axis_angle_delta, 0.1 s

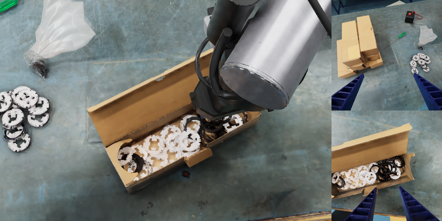R 348 -265 110, 22 6 -97, 16 -99 -3, 47. L 340 324 262, 77 -21 -60, -25 -97 1, 103. Camera 103 -147 727, 38 -4 -92, -13 -99 -1

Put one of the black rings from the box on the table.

right position: 0.2 0.0 -0.8; rotation: -0.10 0.96 -0.26 2.0; gripper: 4.5
